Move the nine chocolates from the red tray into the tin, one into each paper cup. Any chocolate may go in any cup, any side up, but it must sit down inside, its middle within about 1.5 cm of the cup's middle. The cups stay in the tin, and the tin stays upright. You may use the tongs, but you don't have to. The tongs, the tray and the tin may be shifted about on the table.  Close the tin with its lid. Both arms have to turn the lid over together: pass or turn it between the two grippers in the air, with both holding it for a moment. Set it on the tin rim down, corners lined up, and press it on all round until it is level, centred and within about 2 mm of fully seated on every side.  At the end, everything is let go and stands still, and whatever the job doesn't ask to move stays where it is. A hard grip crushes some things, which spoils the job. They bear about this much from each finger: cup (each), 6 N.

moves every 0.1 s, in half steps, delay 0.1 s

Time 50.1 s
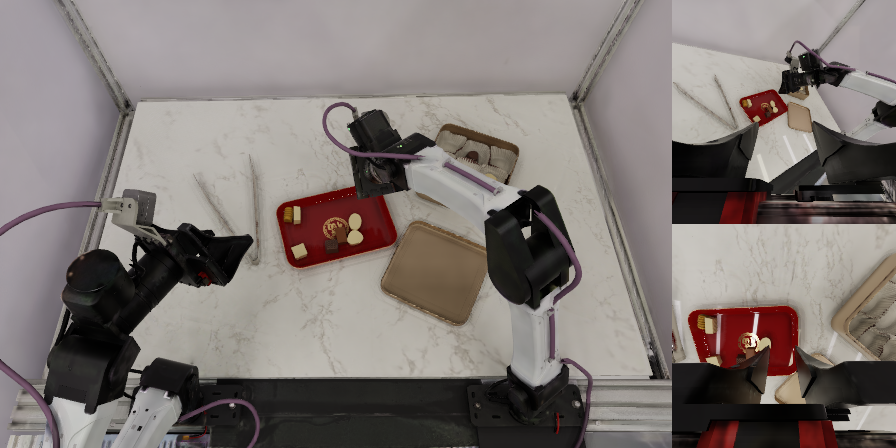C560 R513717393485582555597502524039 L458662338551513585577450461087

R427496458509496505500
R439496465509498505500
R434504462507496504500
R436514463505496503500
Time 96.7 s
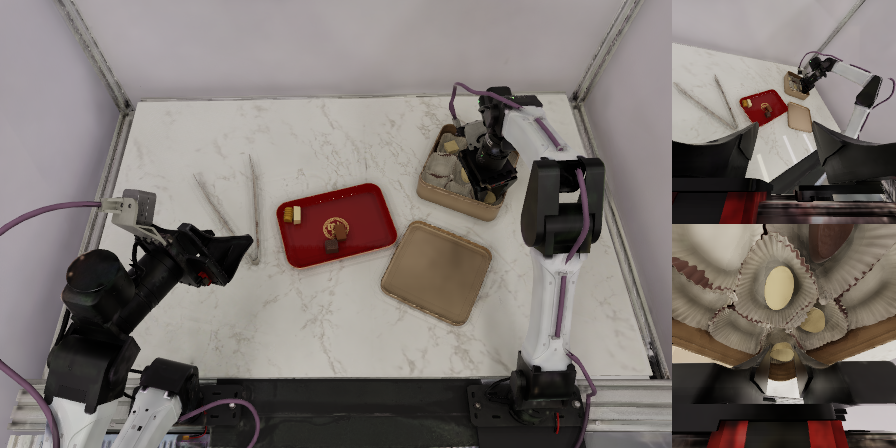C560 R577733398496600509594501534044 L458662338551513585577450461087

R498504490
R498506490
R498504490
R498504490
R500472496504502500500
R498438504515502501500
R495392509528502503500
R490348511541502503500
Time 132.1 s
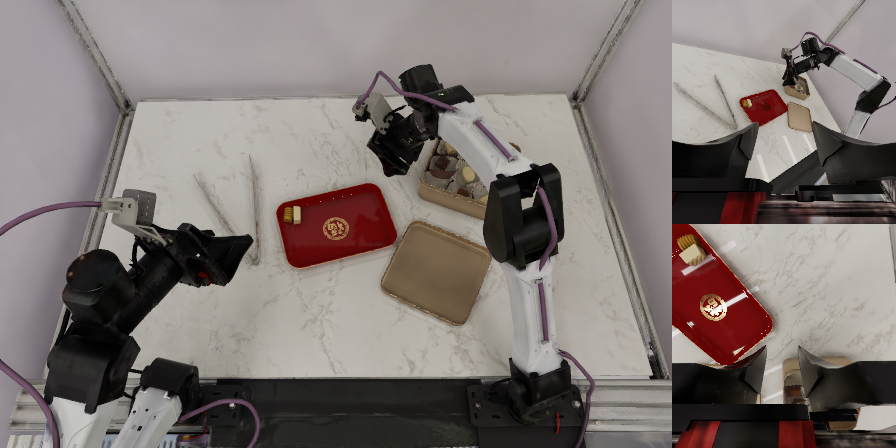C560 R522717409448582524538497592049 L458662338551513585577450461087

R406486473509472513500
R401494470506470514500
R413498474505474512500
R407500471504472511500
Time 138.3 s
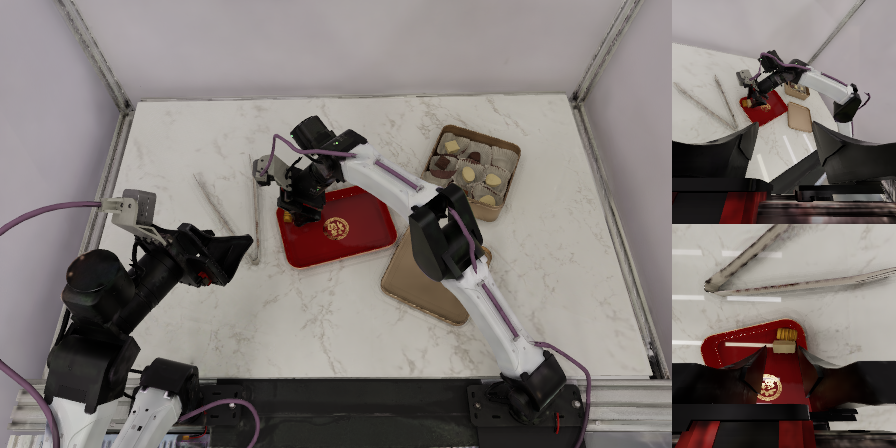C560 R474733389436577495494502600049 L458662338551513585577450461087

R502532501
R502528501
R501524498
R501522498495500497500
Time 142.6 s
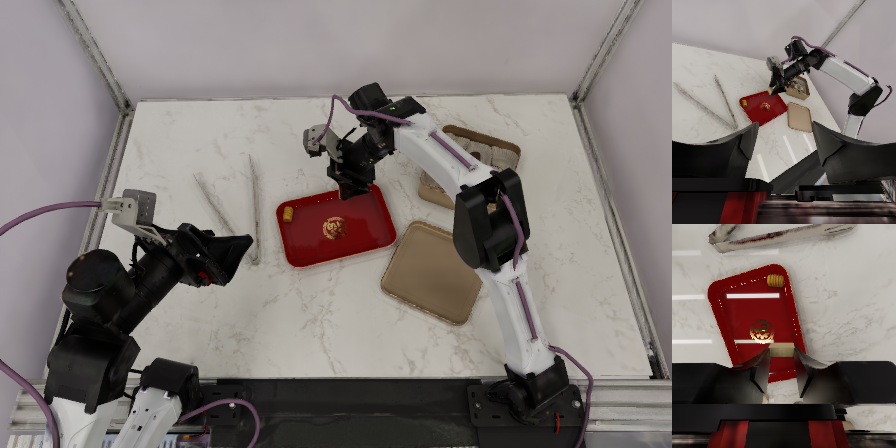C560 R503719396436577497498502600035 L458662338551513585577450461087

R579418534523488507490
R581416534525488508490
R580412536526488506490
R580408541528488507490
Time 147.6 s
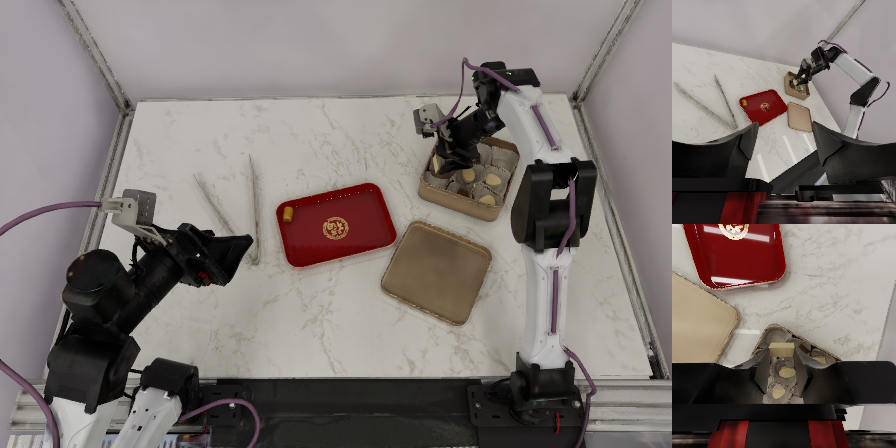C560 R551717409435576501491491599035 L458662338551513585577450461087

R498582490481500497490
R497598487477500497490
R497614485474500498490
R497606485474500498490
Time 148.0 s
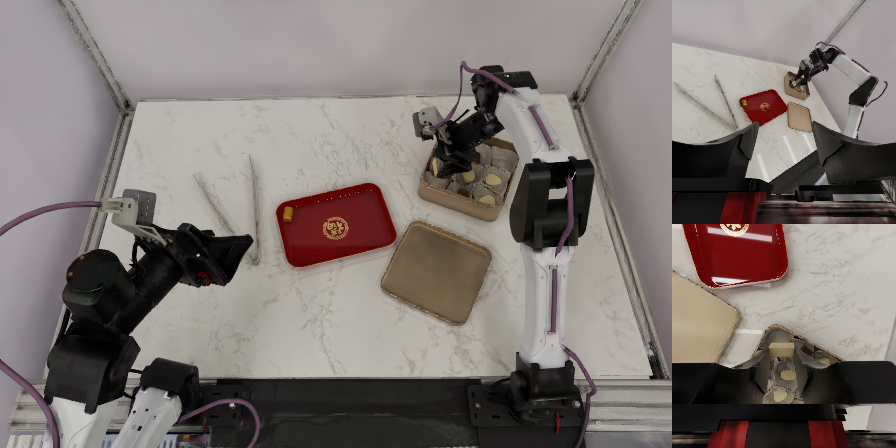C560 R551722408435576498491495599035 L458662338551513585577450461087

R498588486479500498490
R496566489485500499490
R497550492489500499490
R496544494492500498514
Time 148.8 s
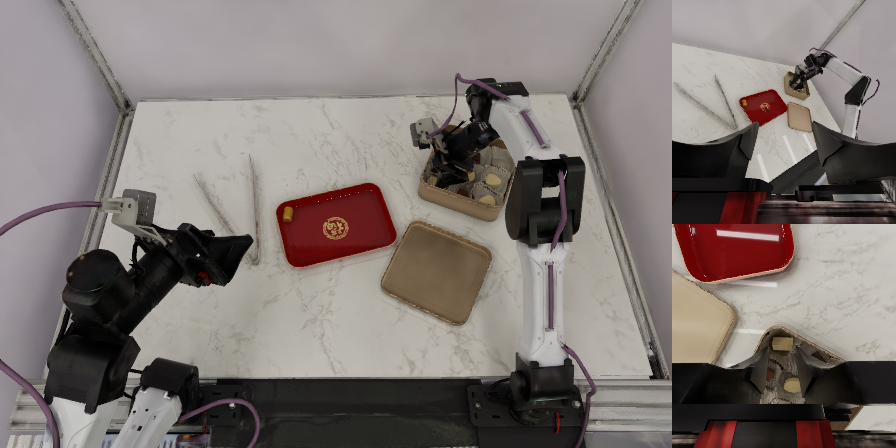C560 R551730408436576494491500600040 L458662338551513585577450461087

R499530493492500498500
R501526494495500497500
R501494498502500496500
R501464503510500498500
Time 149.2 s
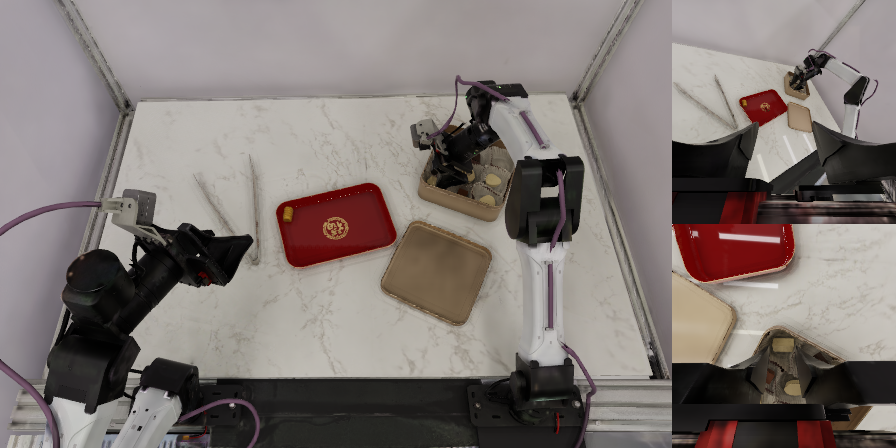C560 R551730408435576494491501600040 L458662338551513585577450461087

R502418505521500499500
R501374507531502500500
R478354504533514501492
R455348504533528501492
R428382500523542503494
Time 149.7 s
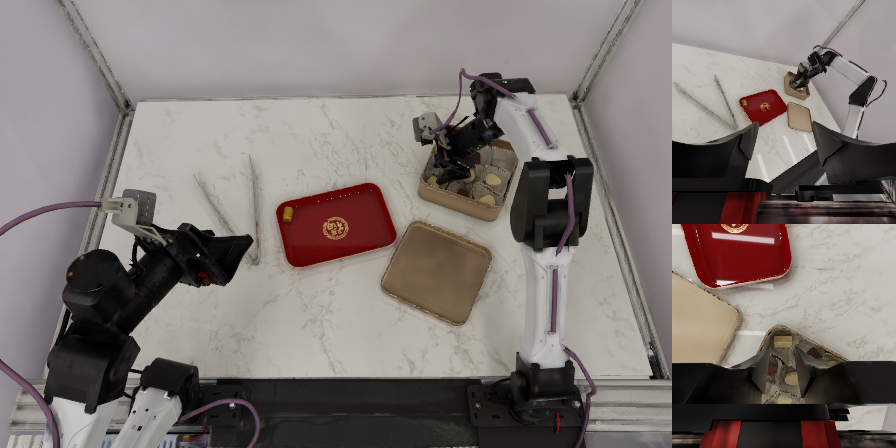C560 R550718407434575503496493600033 L458662338551513585577450461087

R408422500516548504500
R404458503509554505500
R410472510507560504500
R417472518509566505500
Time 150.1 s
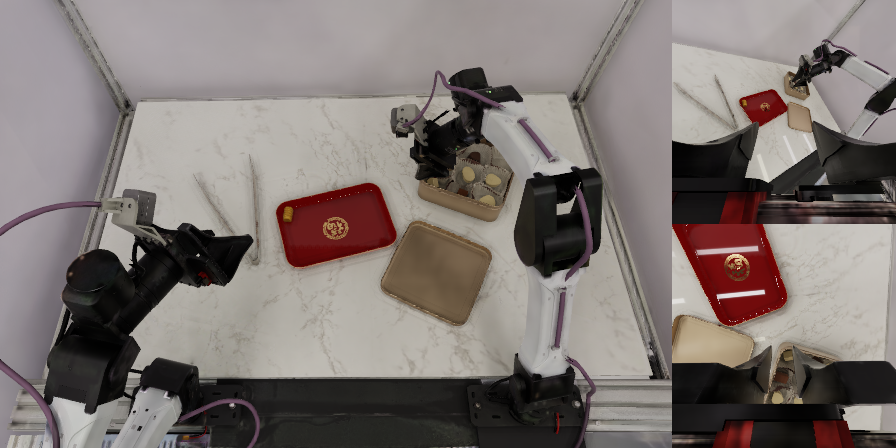C560 R535714401436575514515494599032 L458662338551513585577450461087

R418466524513568505500
R416462525517568506500
R416462525518568509500
R416462525518568509500
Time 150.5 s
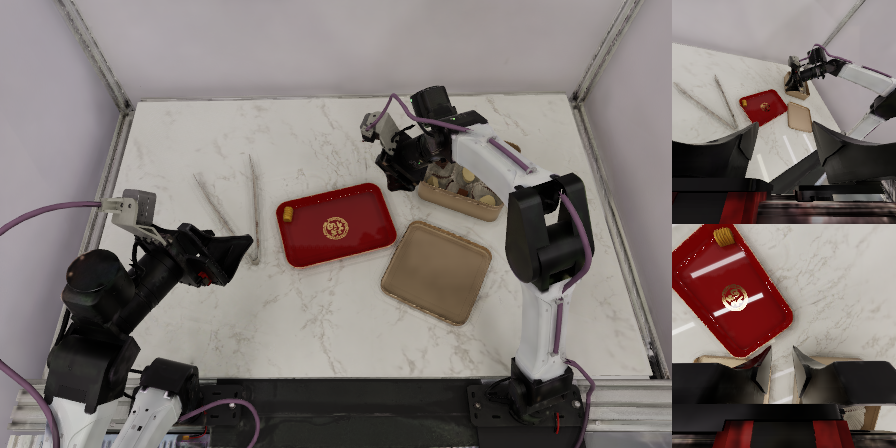C560 R522718399443577528540497591032 L458662338551513585577450461087

R418462525517570511500
R418460525517570511500
R418466524517572511500
R420476520514572512500
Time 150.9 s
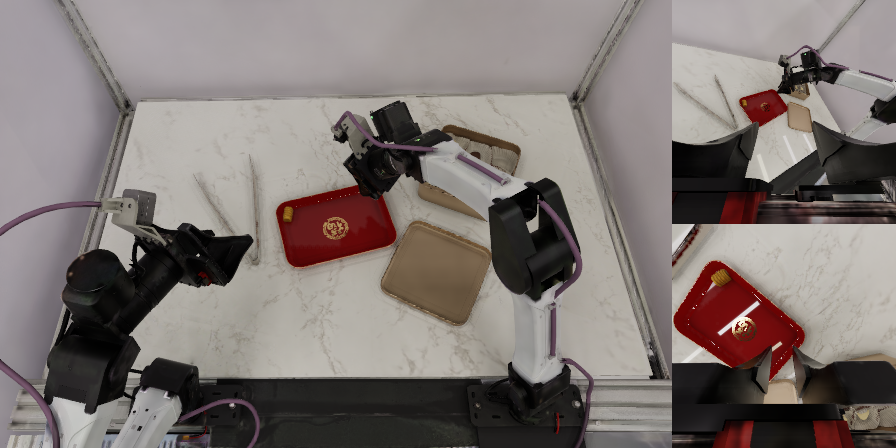C560 R508718397451577542563497578032 L458662338551513585577450461087

R420486520512572511500
R419492522512572511500
R415484526514572512500
R415472526516572513500
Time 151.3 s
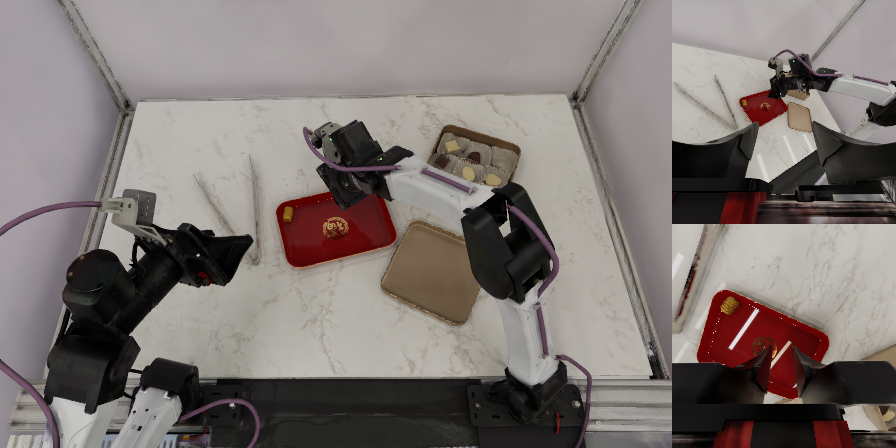C560 R496724394465578552582499558032 L458662338551513585577450461087

R415470522516572513500
R423476515512572511500
R433484509510570507500
R460484509509556505500
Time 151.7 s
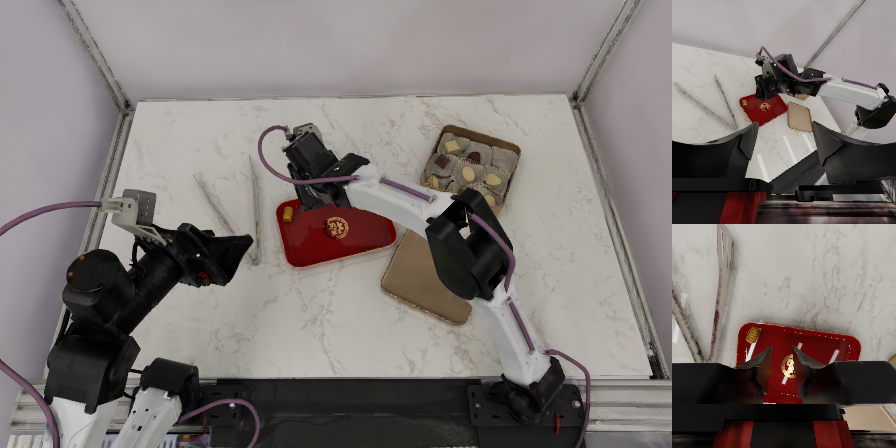C560 R480725395476576561594503533032 L458662338551513585577450461087

R472488506509548500500
R482486504509540500500
R477482511513538502500
R477484506513530500500
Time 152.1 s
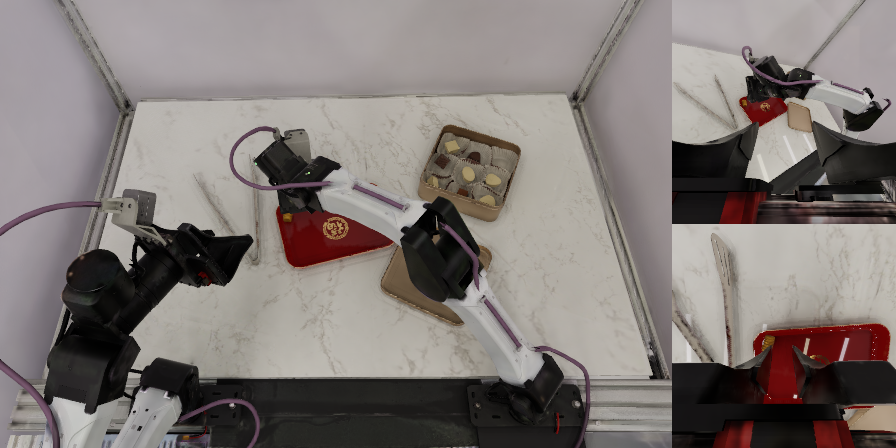C560 R474728394486576563599504516032 L458662338551513585577450461087

R481486502512524499500
R487484504513518497500
R490480506513516497500
R490478511514514498500
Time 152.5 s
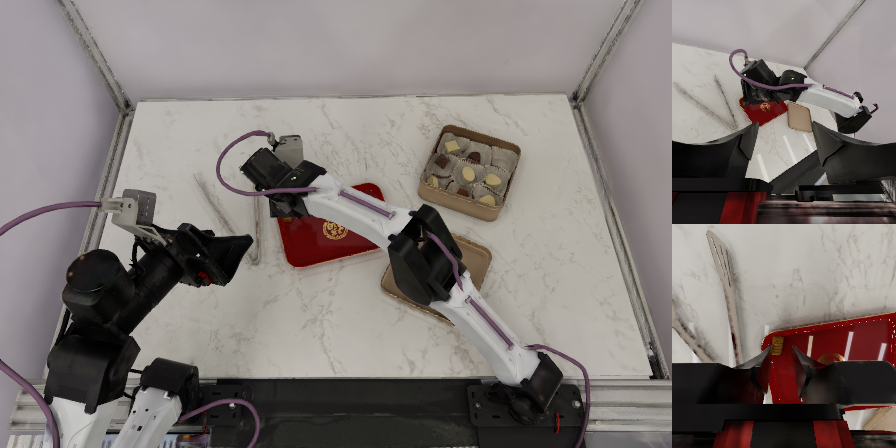C560 R471731393491577563599504509032 L458662338551513585577450461087

R488478510514512498500
R487480507514512498500
R487478507514510498500
R492472507514510498500
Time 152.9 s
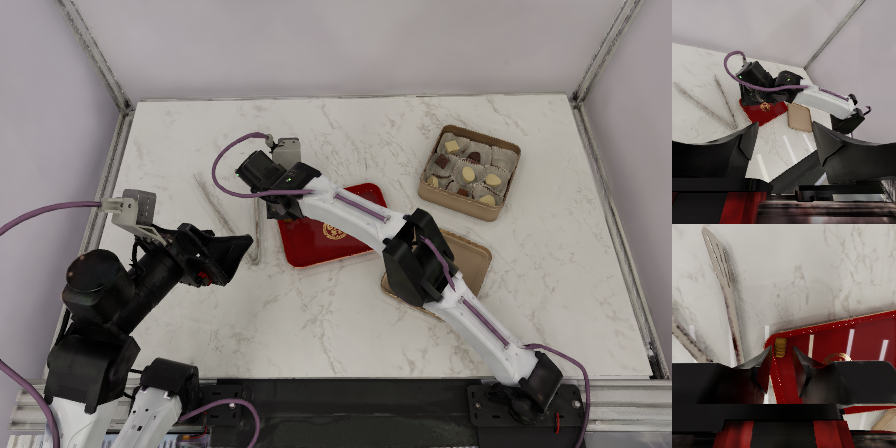C560 R469733393493577563600504507032 L458662338551513585577450461087

R497468510514508498500
R499464511516508499500
R498464513516506499500
R498464513516506499500
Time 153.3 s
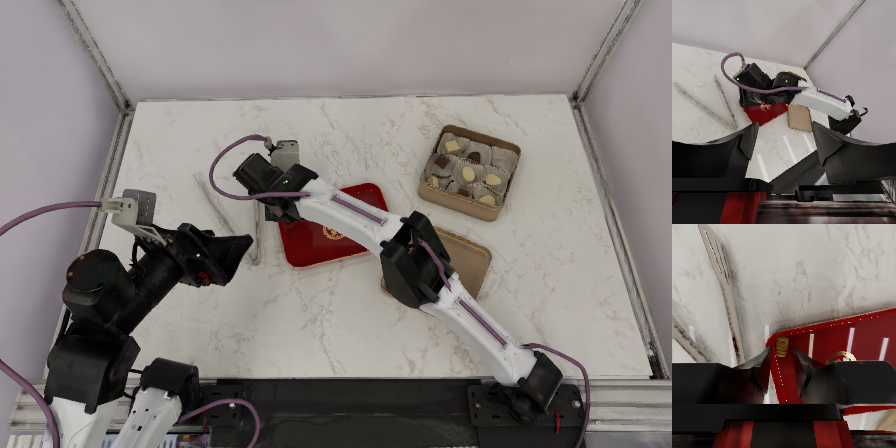C560 R469733393494577563600504505032 L458662338551513585577450461087

R498466513516506499500
R496466512513504500500
R496470512510504503500
R497474510507502504500
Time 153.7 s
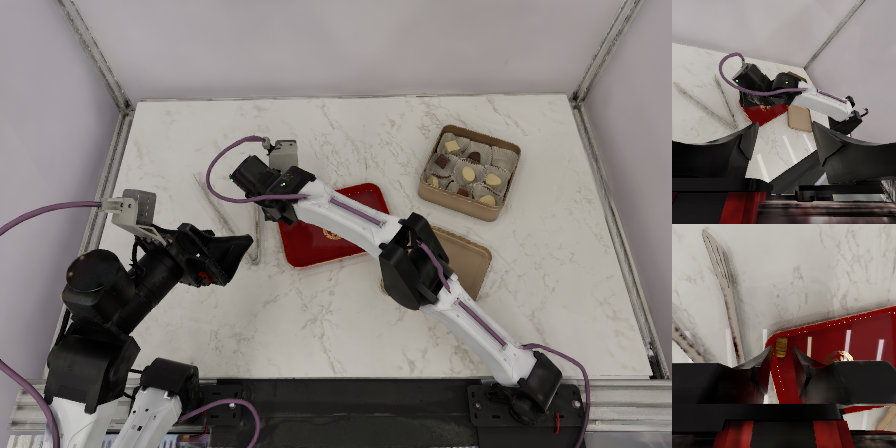C560 R469731393496574567600502504032 L458662338551513585577450461087

R501486507
R501494503
R500496500
R500496500
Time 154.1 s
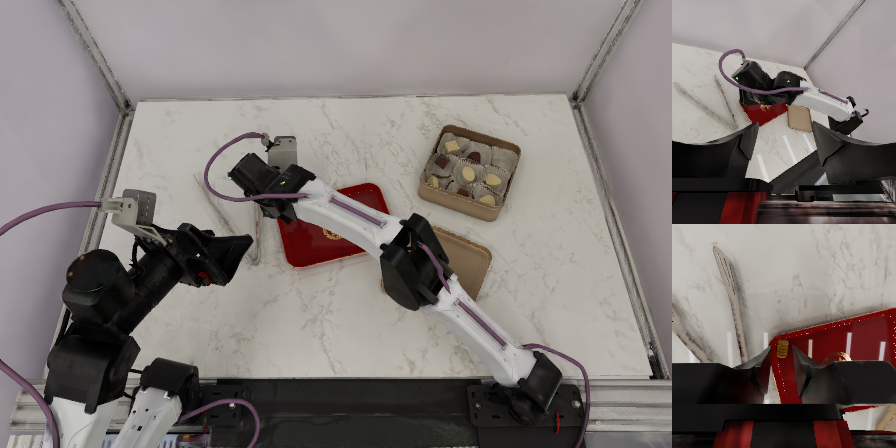C560 R469730394496573568600502503032 L458662338551513585577450461087

R500496500
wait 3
R502508496498500499506
R504516493496500498506
R502522492496500496505
R502524492496500496500
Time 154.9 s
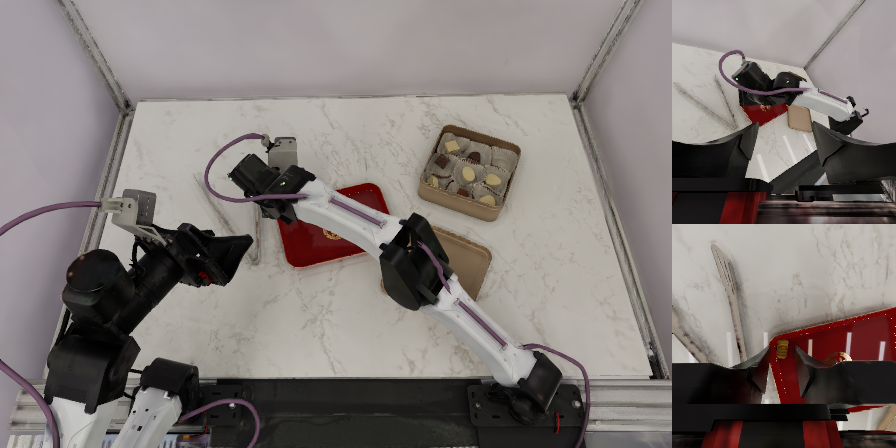C560 R469731394497573568600501503038 L458662338551513585577450461087

R499520493
R499520493496500498491
R499520493496500498491
R499520493495500497493
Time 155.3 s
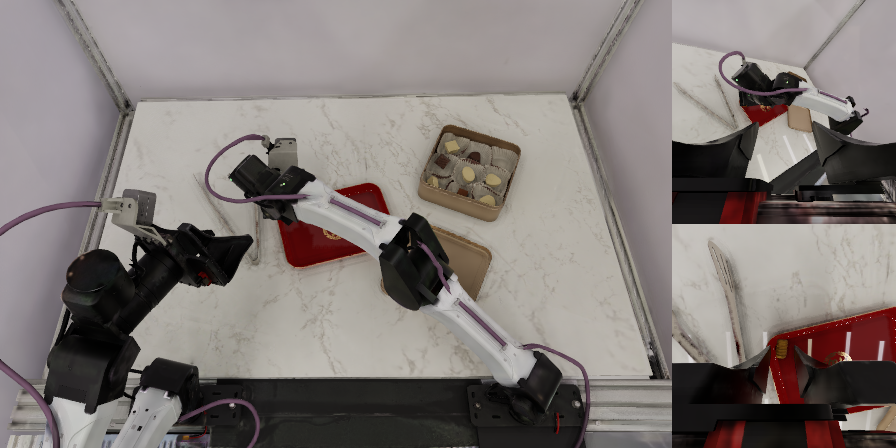C560 R469731394497573568600501503030 L458662338551513585577450461087

R499520493
R499520493
R499520493
R502530492496498496500
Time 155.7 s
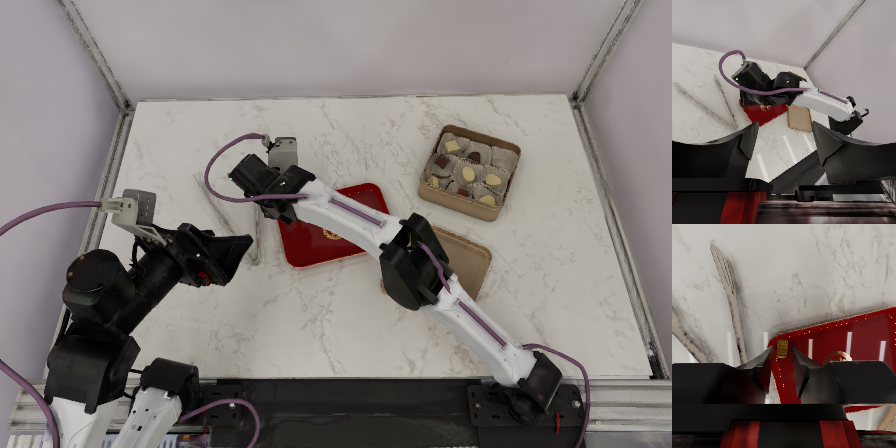C560 R469730394497573568600502503029 L458662338551513585577450461087

R503538490495498493500
R505544491495498493500
R503544490493498492500
R505542491495498493500
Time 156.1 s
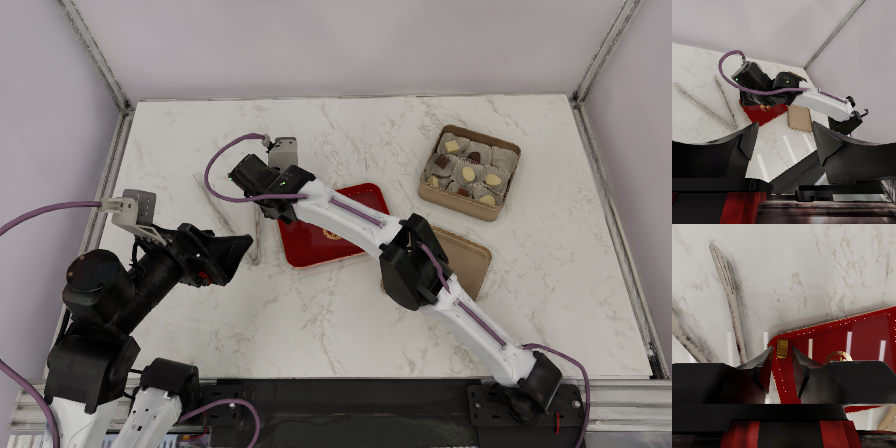C560 R469731394497573568600502503029 L458662338551513585577450461087

R503536490495498493500
R502526492496498496500
R502522492
R502522492
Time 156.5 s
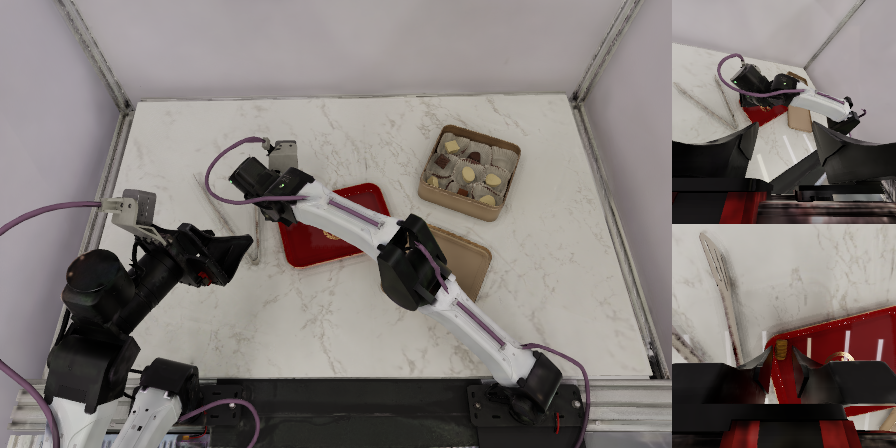C560 R469733394498574567600501503029 L458662338551513585577450461087

R502520492
R502520492
R503518495
R504514497
R503506499
hold
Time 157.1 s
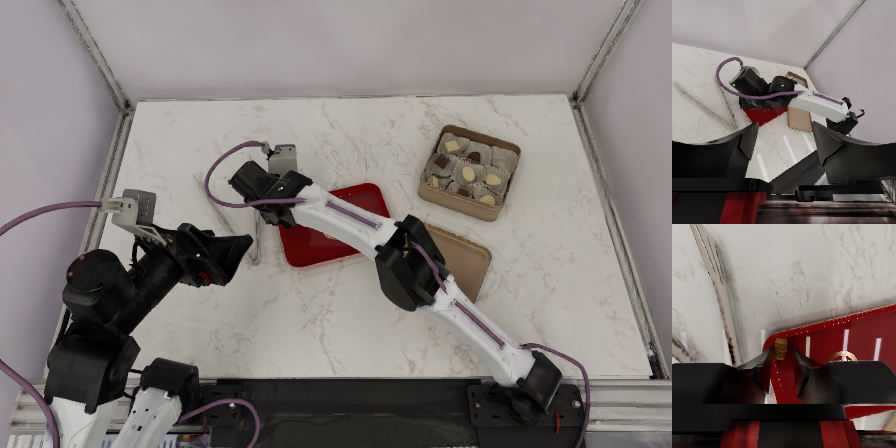C560 R470736393498575566600499503029 L458662338551513585577450461087

hold
hold
R499496502
R499496502
R499496502
R499496502
R499496502
R499496502
R499496502
hold
R499496502
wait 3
R499496502502500501480
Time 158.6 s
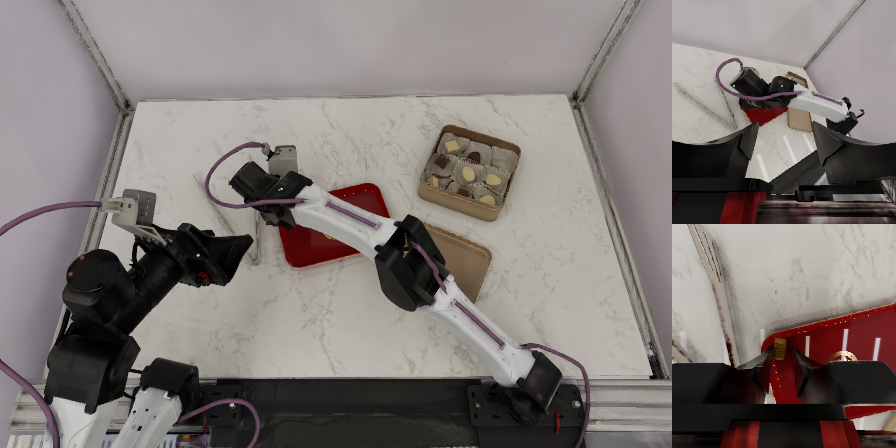C560 R470736392499575566600499503029 L458662338551513585577450461087

R499496502502500501480
R499498502502500501486
R499498502500500500492
R499498502500500500492
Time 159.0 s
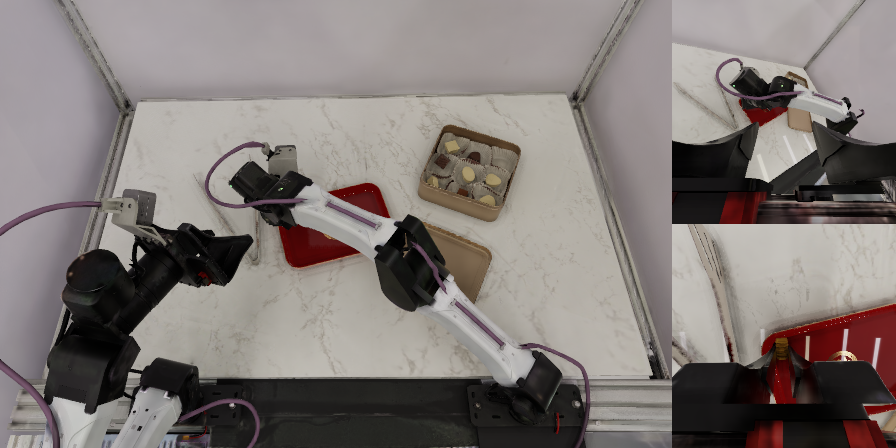C560 R470736392499575566600499503018 L458662338551513585577450461087

R499498502502500501492
R499478502503500504490
R498460504504500506490
R496416504509500513490
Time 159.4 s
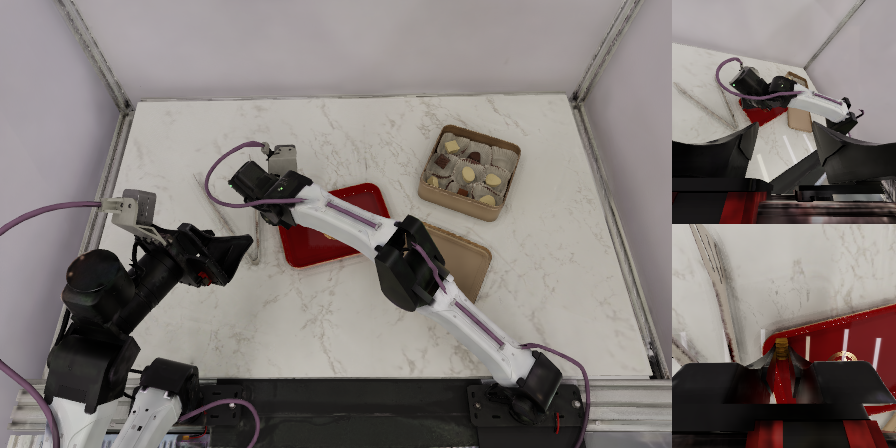C560 R469736393498575566600499503018 L458662338551513585577450461087

R494374508514500521490
R521344515515506523490
R519356516515506523490
R541358525513510522490
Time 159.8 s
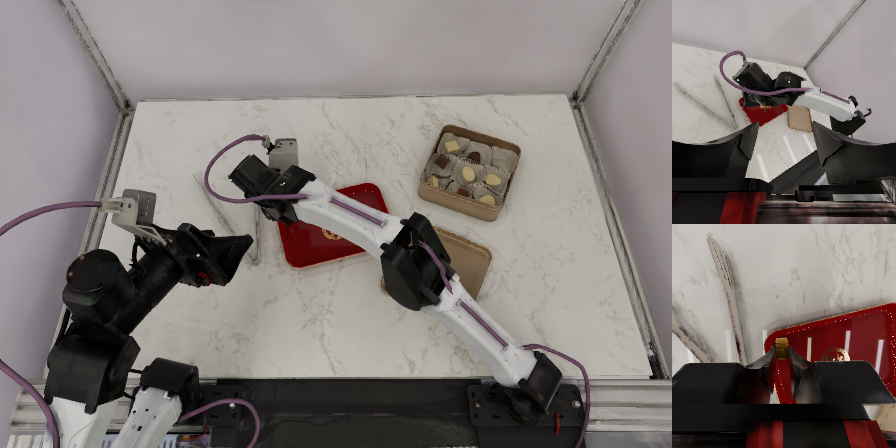C560 R470724392495573568600503503018 L458662338551513585577450461087

R562400532509514518490
R589440536502518510490
R604460539499520506490
R577460534500516509490
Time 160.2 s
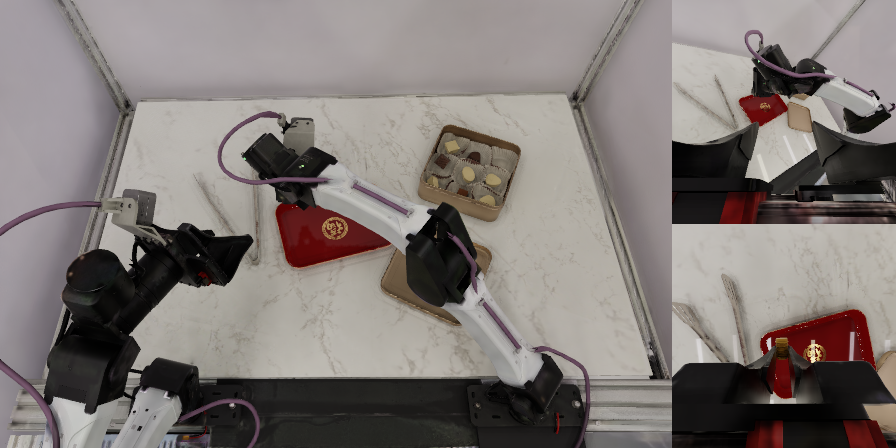C560 R479716395497572569600506499018 L458662338551513585577450461087

R570456529502514510490
R570452526502514510490
R582452524500516509490
R568452521502514510490
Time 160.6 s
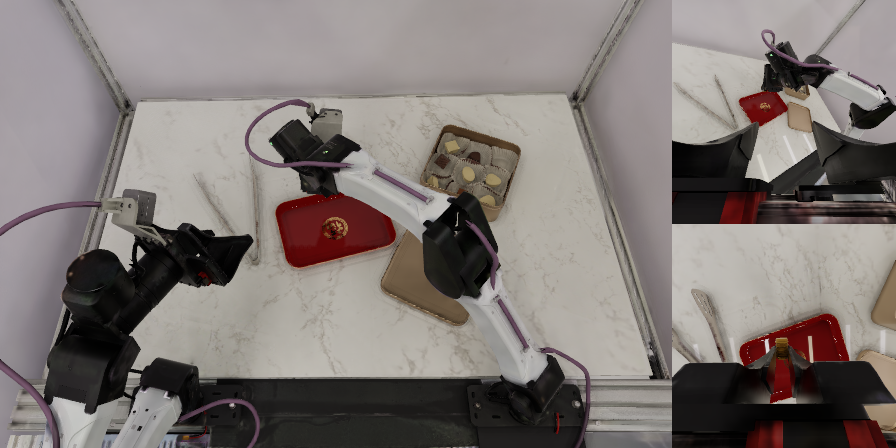C560 R492715399503574567600504491018 L458662338551513585577450461087

R579454526502516510490
R584458525501516507490
R592462522499516506490
R575462520501514507490
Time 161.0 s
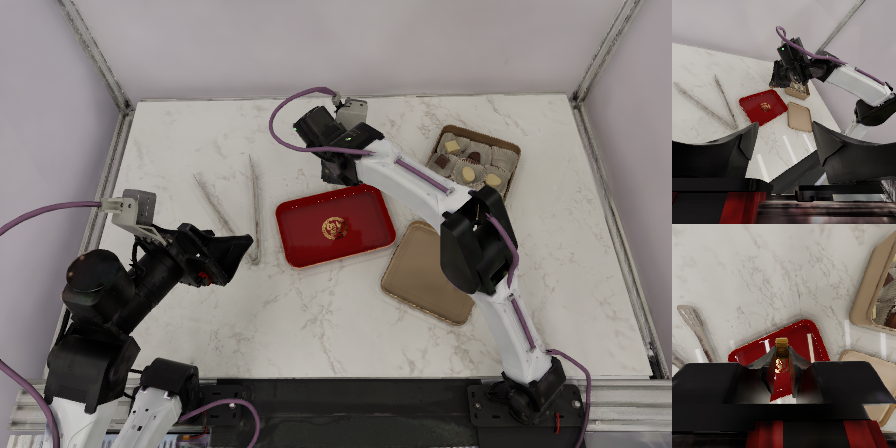C560 R503713402508576565598505483018 L458662338551513585577450461087

R579462520499514506490
R580462518500514504490
R595464517496514503490
R581468508497512501490
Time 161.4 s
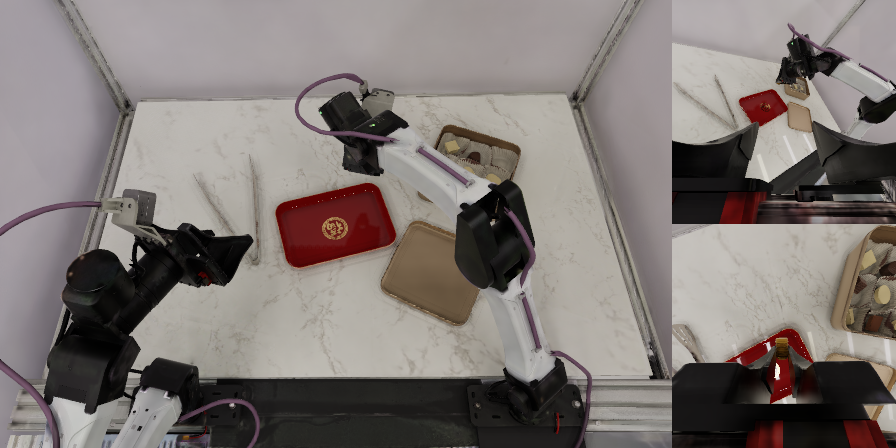C560 R514711407511576564597506476018 L458662338551513585577450461087

R587468510496512500490
R589472509496512500490
R598474510494512499490
R580476505496510500490
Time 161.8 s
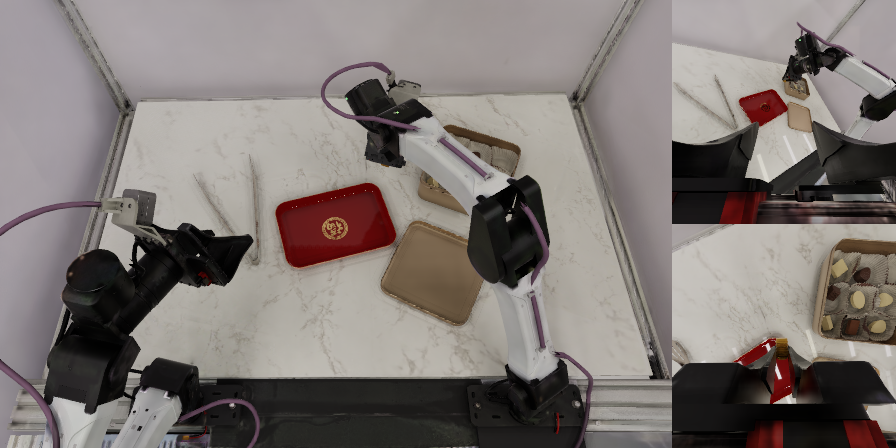C560 R524709410516577561595505470018 L458662338551513585577450461087

R587478506497512501490
R587484506498512504490
R595490508498512504490
R576486509500510504490
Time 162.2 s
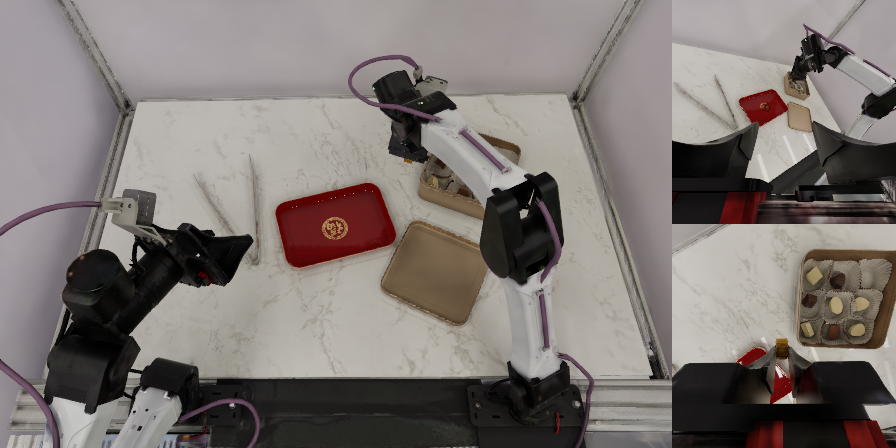C560 R538711412521580556592502462018 L458662338551513585577450461087

R580484518504512504490
R578484524506512505490
R585488523505512507490
R569486519505510507490
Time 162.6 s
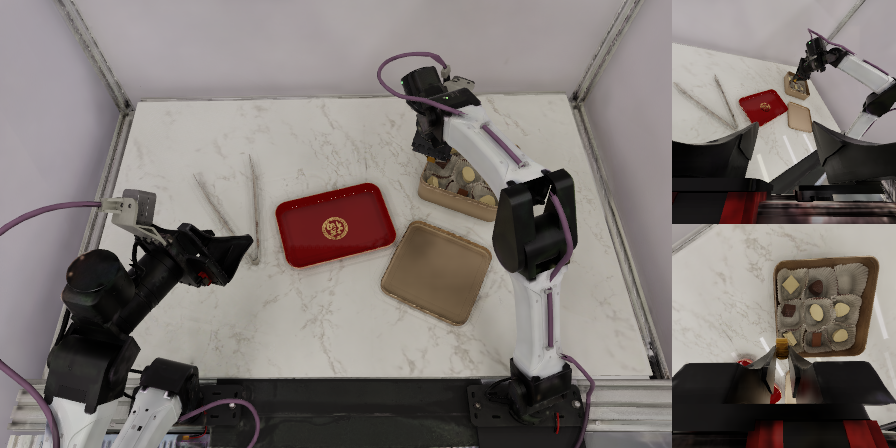C560 R550713414524581553590502456018 L458662338551513585577450461087

R576486523508510506490
R576488523506510505490
R584492525506512505490
R568490521506510505490
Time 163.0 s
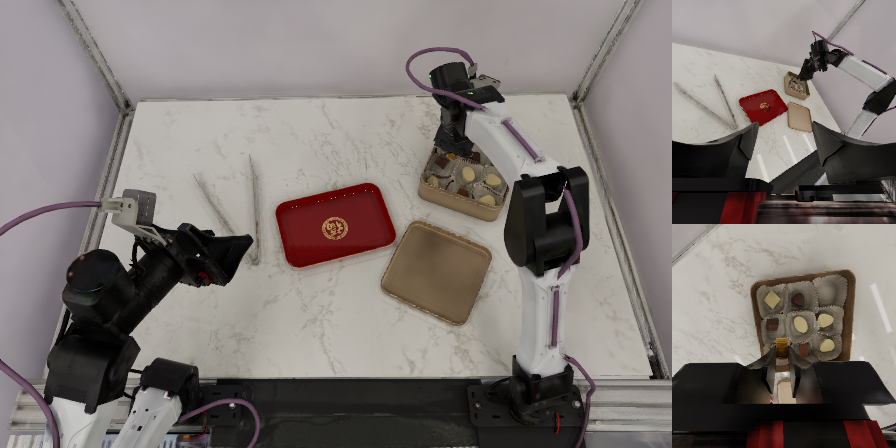C560 R562714417527582551586503450018 L458662338551513585577450461087

R575494525506512505490
R577500526504512504490
R582504528504512504490
R563506525504508504490
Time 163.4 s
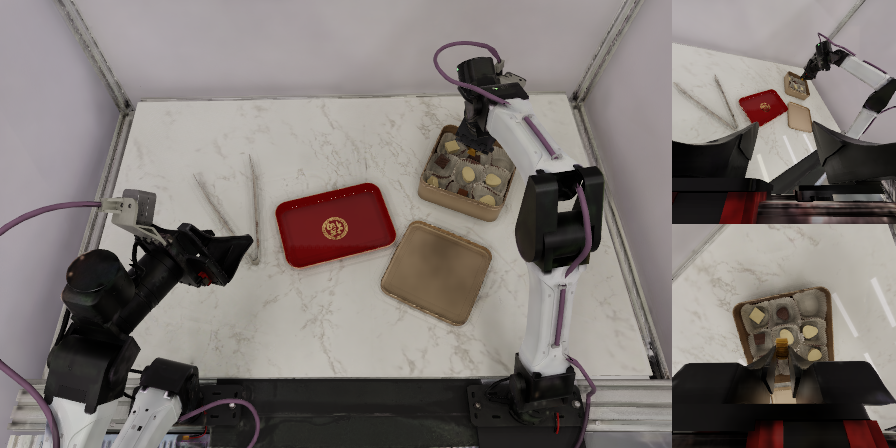C560 R574714419529582549582505443018 L458662338551513585577450461087

R560506528504508504490
R548502529505506503490
R543498531505506503490
R539498529505504503490
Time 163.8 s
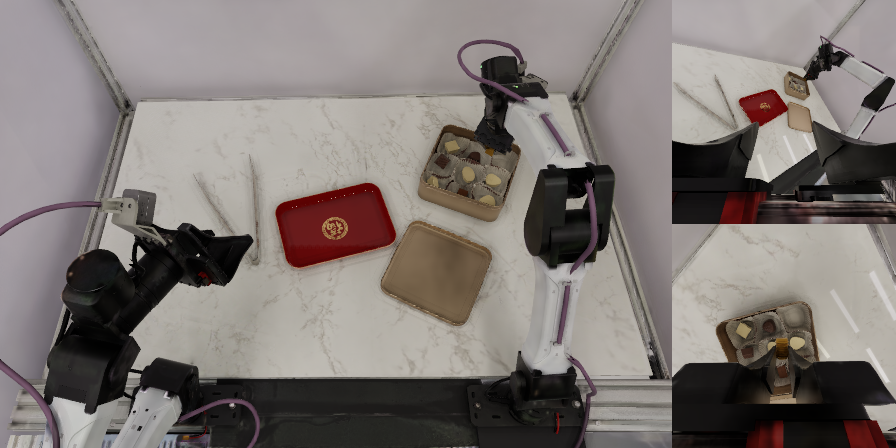C560 R582716421531583547580505440018 L458662338551513585577450461087

R536498523505504503490
R534498517505504503490
R529496517505504503490
R527496518505504503490
